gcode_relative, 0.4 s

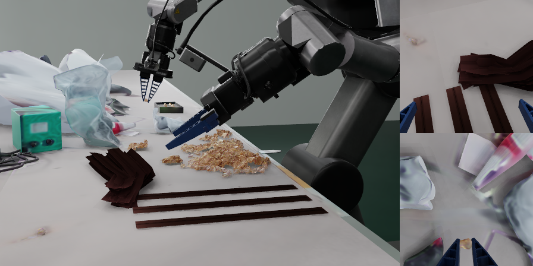R 417 -379 99, 24 0 -97, 95 -18 24, 11. L 434 323 126, 78 -20 -59, -26 -97 -1, 101. Camera 564 1131 311, -20 -96 -21, -98 21 0

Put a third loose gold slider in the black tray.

T1 G91 G1 X-50.2 Y-184.6 Z-34.2 A-5.6 B-5.3 C-22.6 S0.6
